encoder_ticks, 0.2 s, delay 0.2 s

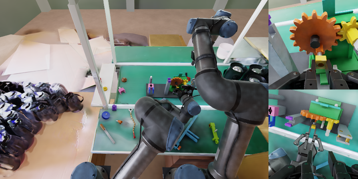R joints -96 -122 -47 -110 102 -23, 653 -392 329, -14 21 -97, 23 -94 -24, 29. L joints -135 -145 -81 10 133 -17, 622 -323 91, 90 6 -44, -1 -99 -17, 18. Camera -85 -1 914, 65 2 -76, 3 -100 -1
950,656,1512,795,3204,1791,29,512,395,1122,2160,3561,1855,18

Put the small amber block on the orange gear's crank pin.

950,656,1512,795,3204,1791,29,515,392,1128,2159,3558,1858,0
